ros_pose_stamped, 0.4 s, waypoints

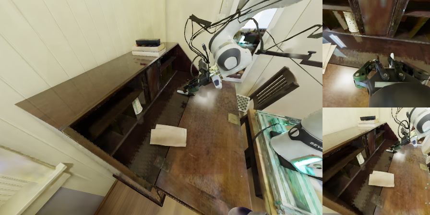R 534 -164 71, 76 15 -64, 20 -98 0, 37. Camera 413 412 454, 35 -64 -69, -90 -44 -5
pose: {position: {x: 0.5338, y: -0.1645, z: 0.0713}, orientation: {x: -0.900, y: -0.093, z: -0.424, w: 0.042}}
gripper: {position: 0.0369}

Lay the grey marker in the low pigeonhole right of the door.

pose: {position: {x: 0.4929, y: -0.2115, z: 0.0592}, orientation: {x: -0.907, y: 0.019, z: -0.420, w: -0.007}}
gripper: {position: 0.0366}
